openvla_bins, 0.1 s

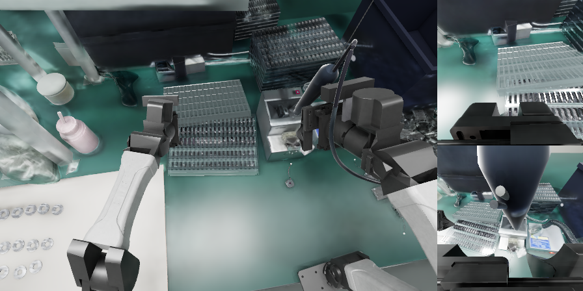R 233 -34 611, -22 -41 89, 96 -23 13, 74. L -150 -24 791, -2 -28 96, 100 -2 1, 9. Camera 788, 0 -41 -91

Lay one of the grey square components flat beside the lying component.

128 128 128 128 128 128 255 128 129 130 127 128 128 35
